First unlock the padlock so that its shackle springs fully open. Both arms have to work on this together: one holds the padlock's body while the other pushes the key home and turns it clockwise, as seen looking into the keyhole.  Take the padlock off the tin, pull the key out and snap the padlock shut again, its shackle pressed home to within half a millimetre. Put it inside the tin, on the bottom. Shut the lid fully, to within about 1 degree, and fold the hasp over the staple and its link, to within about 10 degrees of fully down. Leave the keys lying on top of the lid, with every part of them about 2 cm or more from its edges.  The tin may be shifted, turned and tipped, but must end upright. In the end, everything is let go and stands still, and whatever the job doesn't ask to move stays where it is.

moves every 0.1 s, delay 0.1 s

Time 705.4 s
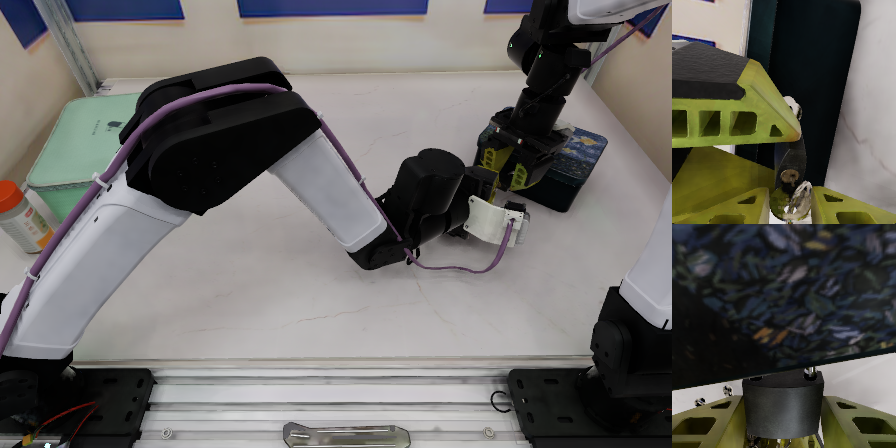C547 R564608365485598487561499421031 L560605365578519560496597475016

R485496479491500507490 L499493503508498502490
R485496479491499507490 L499493503506498500490
R485496479490500507490 L499493503505497499490
R485496479491500507490 L499493503504497498490
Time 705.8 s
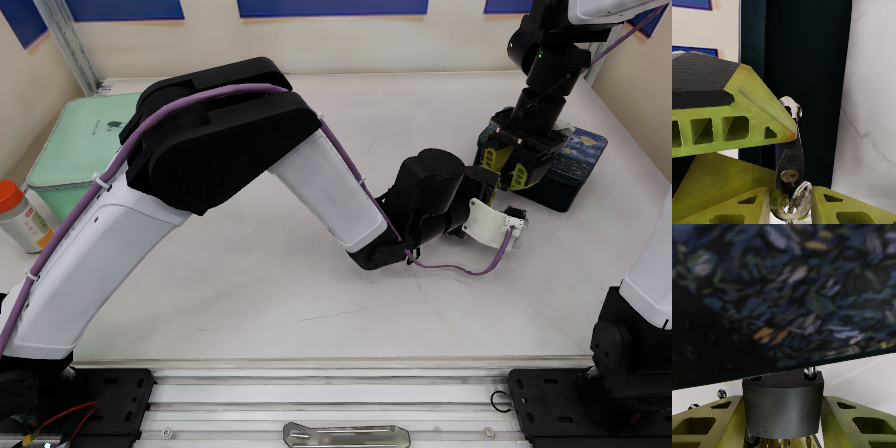C547 R564608365485598487561499421031 L561605365578518560493598479016

R485496479491500507490 L499493503503497498490
R485496479491500507490 L499493503503497498490
R485496479490500507490 L499493503503497498490
R485496479491500507490 L499494503490495487490
R485496479491500507490 L499494503476492477490
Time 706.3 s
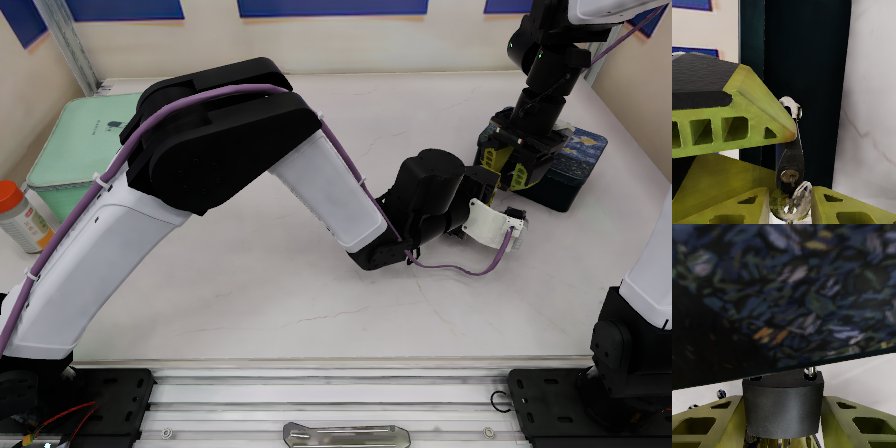C547 R564608365485598487561499421031 L561605365578518560494597479016

R485496479491500507490 L499495503464490468490
R485496479490500507490 L500495502458489463490
R485496479491500507490 L500495502454489461490
R485496479491499507490 L500495502452489460490
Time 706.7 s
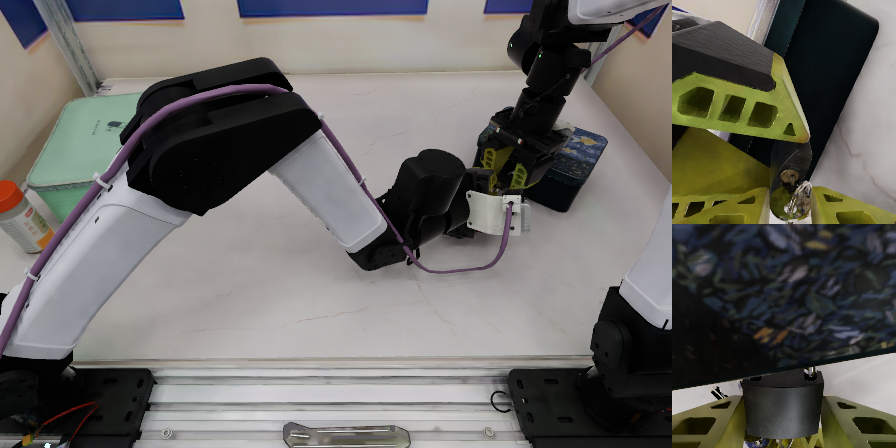C547 R564608365485598487561499421031 L560605366578519560522581446016

R485496479490500507490 L500495502451489460490
R485496479490500507490 L499495502451489460490
R485496479491500507490 L500495502450490460490
R485496479491500507490 L500495502450490460490
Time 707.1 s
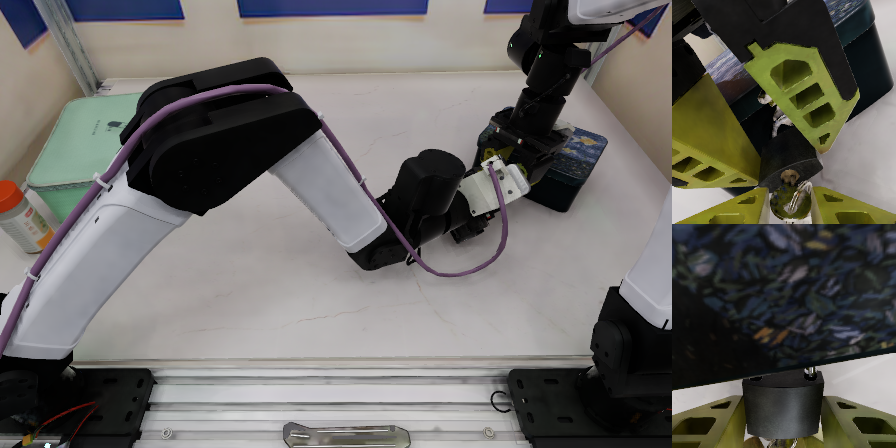C547 R564608365486598487561499421031 L560605366578520560551536422016

R493498489495500503490 L499498500463493472490
R500499498499500500490 L498501497476496484490
R499499498 L498501498486498492490
R499499498 L498501498492499496490
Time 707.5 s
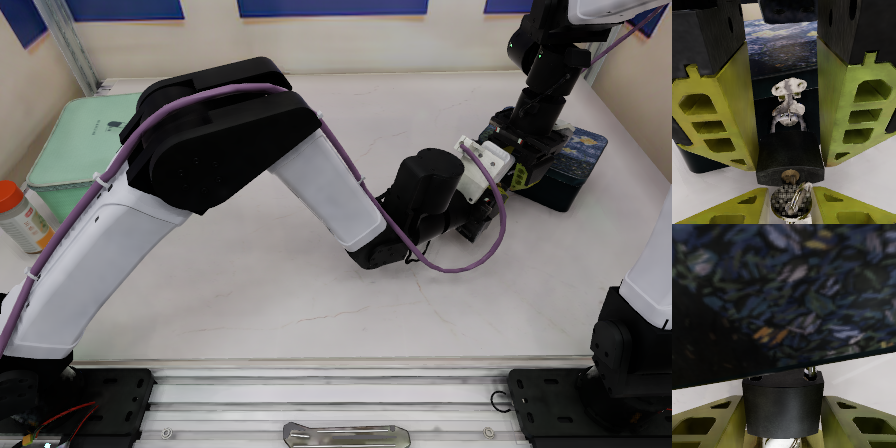C547 R564608366486598487561499421031 L560606366579520558559501420016

R499499498 L498501498495499499490
R498499498 L498501498496500500490
R499499498 L498501498497500500490
R498499498 L498500498
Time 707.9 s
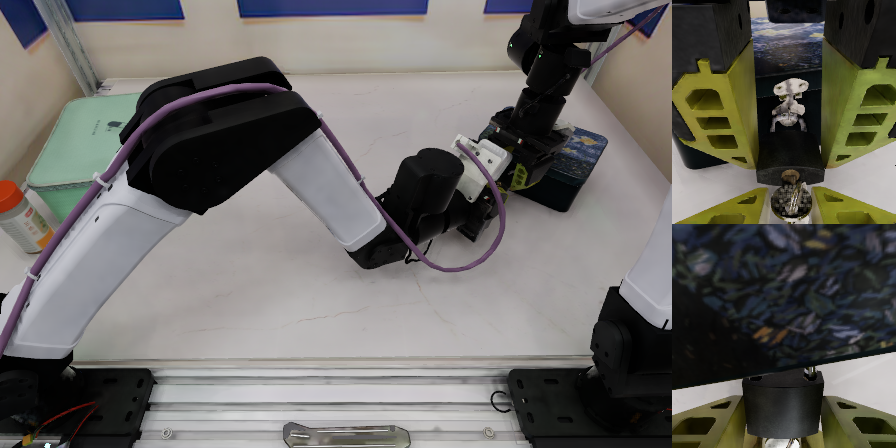C547 R564608366486598487561499421031 L560606366579520558560497420016

R498499498 L498501498
R499499498 L498501498
R499499498 L498501499
R499499498 L498501498
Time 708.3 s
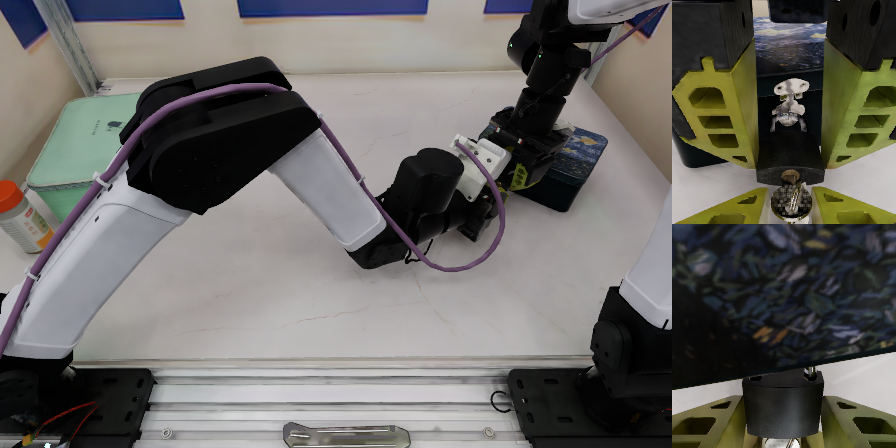C547 R564608366486598487561499421031 L560606366579520558560496420016

R499499498 L498501499
R499499498 L498501499
R499499498 L498501499
R499499499 L498501499
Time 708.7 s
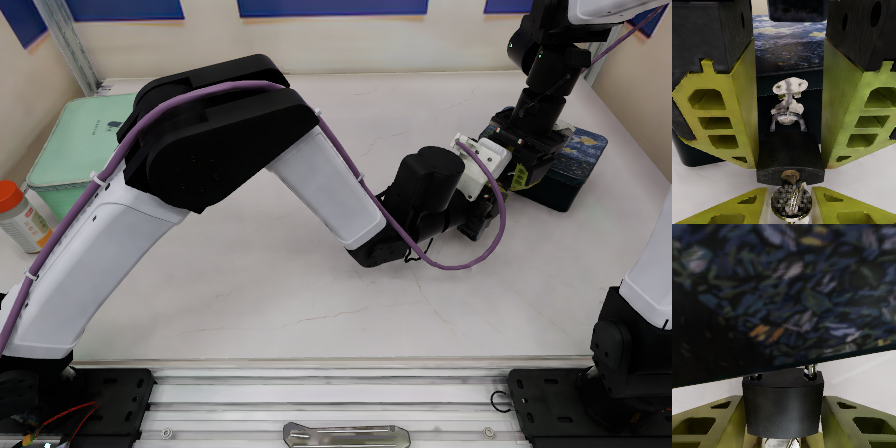C547 R564608365486598487561498421031 L560606365579521557559496420016

L498501500
L498502501
L498501501
L498502501
L498502501
L499502501
L499502501
L499502500
L499502500
hold
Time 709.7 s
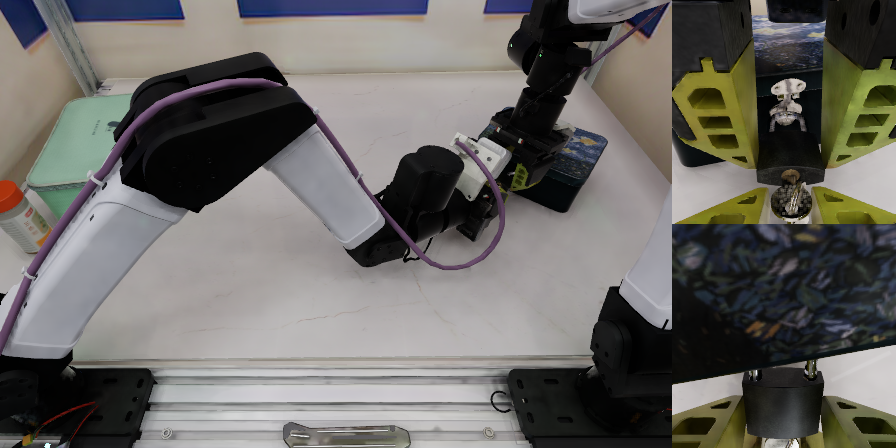C547 R564608365485598486561498421031 L560605365579521557559496419016

L500502500
L500502500
L500502500
L500502500500500501518
L500502500500500501518
L500502500500500501515
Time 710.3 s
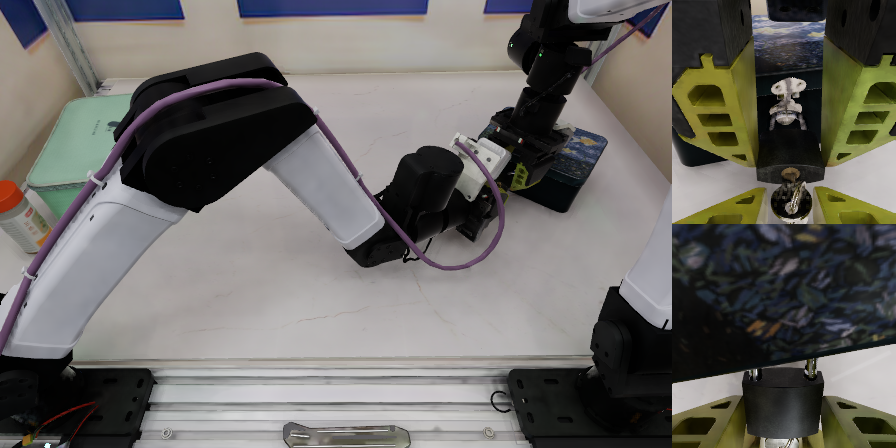C547 R563607365484598486561498421031 L559608365579524557559496420032

R501502501 L503493501
R502502503 L504489502502500496500
R503503503 L504489502502500496500
R503503503 L504489502502500496500
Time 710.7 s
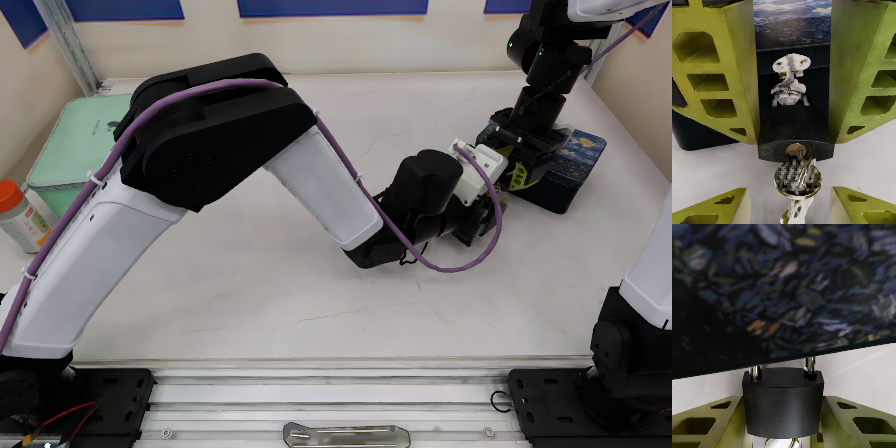C547 R563607364484598485561498421031 L559609365578526557559497420032

R503502503 L504489502502500496500
R503502503 L504489502502500496500
R503502503 L504489502502500496500
R502502503 L504490501502500497500
R502502502 L503493501
R502502502 L501497500
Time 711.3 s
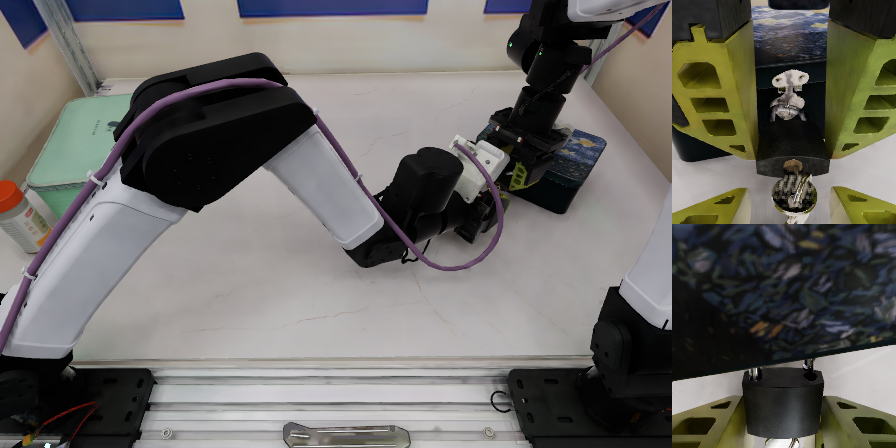C547 R563607365484598486561499421031 L560606365579523557559496420032

R502502501
R502502500
R502502500
R502502500
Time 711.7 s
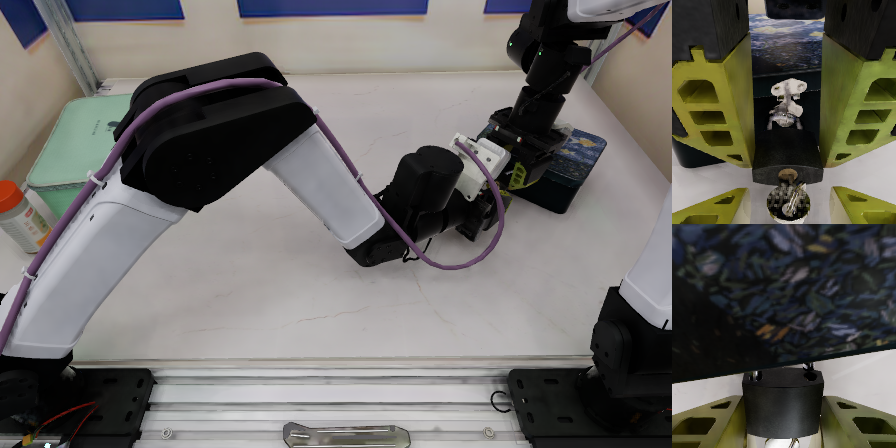C547 R563608365484598486561499421031 L560606365579522557559496420032

hold
hold
hold
L480497493500502501500
L459493486500504501500
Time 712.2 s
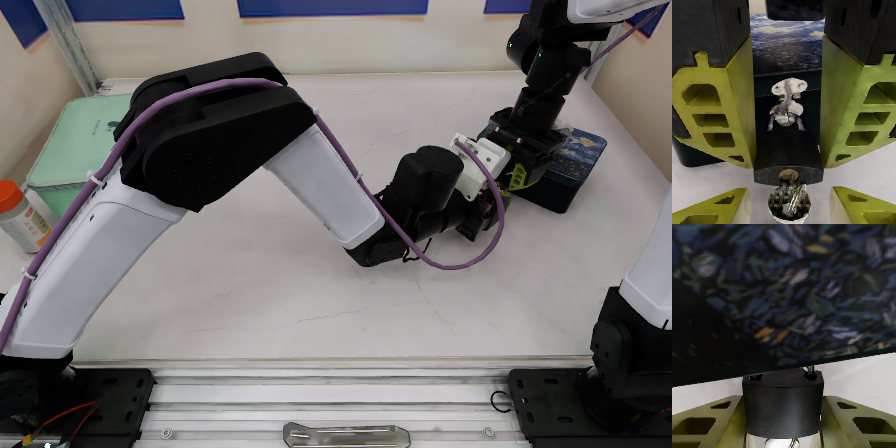C547 R563608365485598487561499421031 L557608364579524557559497420032

L441488484500505501500
L438469489502506497500
R500500499 L442455495505507493500
R500501498 L443456497505508493500
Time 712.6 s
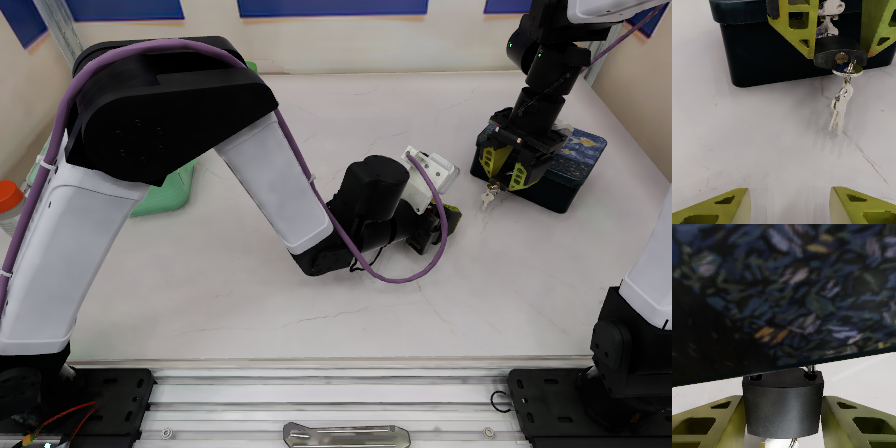C547 R563608365485598487561499421031 L537608363578529556559498419032

R502502497503492497490 L443464498504509494500
R503503496507484494490 L442471498503510496500
R506504495510476490490 L442474498503510496500
R506502495512472489490 L443475498503511497500
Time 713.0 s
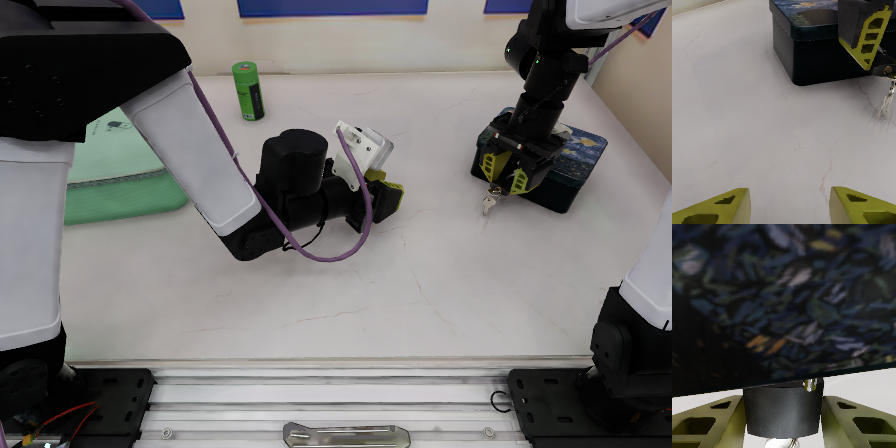C547 R564611363490599488568498427031 L515601367579526556558498419032

R507499499513470488490 L444476498503511497500
R507499501514469488490 L445477498502512498500
R508499504514468487490 L451481496502512498500
R508498505514468487490 L457486493501513499500
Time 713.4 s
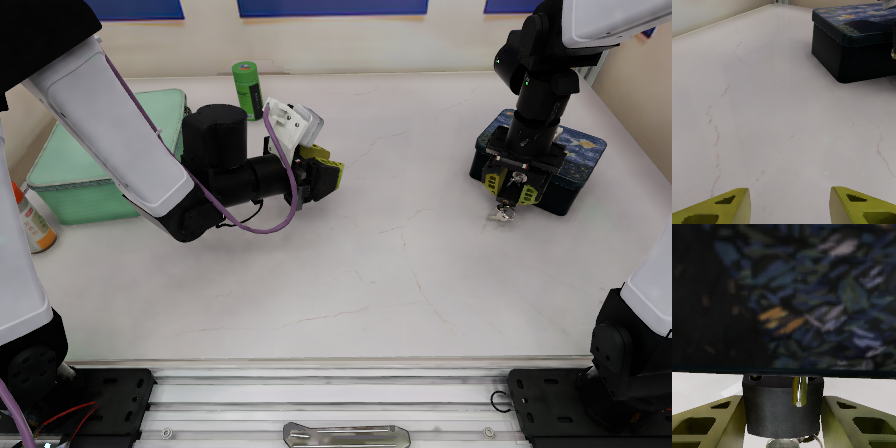C547 R567613360505600497586494449031 L494594374580521556557499418032

R508497507513468486490 L470495488498512500500
R508497509513468485490 L480501484496511501500
R509496510512469482490 L493504481495510501500
R509495512512471479490 L499506481495509501500
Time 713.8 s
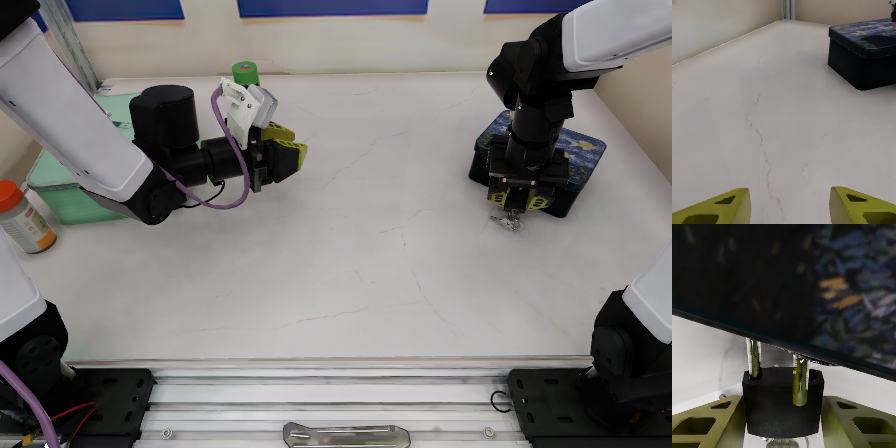C547 R570614359518598509596484475031 L485590376583519553553501415032

R509494513512473477490 L501507483495507501500
R508493513512474476490 L500507485495505501500
R509492514513476475490 L499507486495504501500
R509491514513478474490 L499507487495504501500
